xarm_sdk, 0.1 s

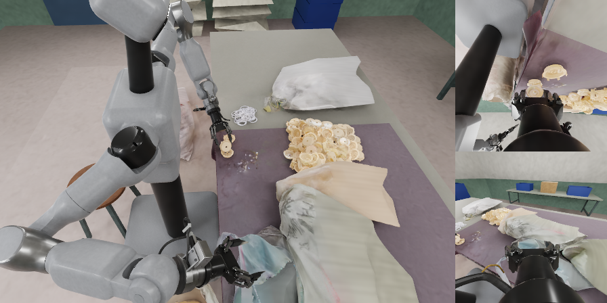R 306 -444 254, 76 33 -56, 40 -92 2, 88. L 263 172 41, 27 -80 -53, 95 32 0, 58. Camera 216 -725 991, 4 67 -74, 100 -6 0
right.set_servo_cartesian([306.5, -444.3, 254.3, 178.3, -56.2, 25.1])
right.set_gripper_position(850)
left.set_servo_cartesian([263.1, 172.2, 41.3, 179.9, 57.8, 108.4])
left.set_gripper_position(560)

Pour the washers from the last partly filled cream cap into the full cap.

left.set_servo_cartesian([264.2, 170.2, 44.3, 185.7, 57.9, 115.4])
left.set_gripper_position(463)
